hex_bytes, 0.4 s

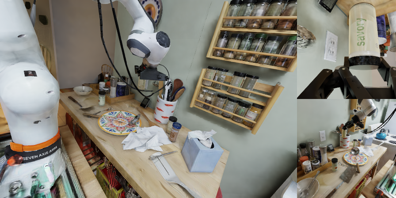R -9 164 807, -18 61 77, -96 4 -26, 50. Camera 465, 7 37 93, 98 -18 0

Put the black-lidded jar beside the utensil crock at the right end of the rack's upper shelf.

95A5633B79D27338F3E29
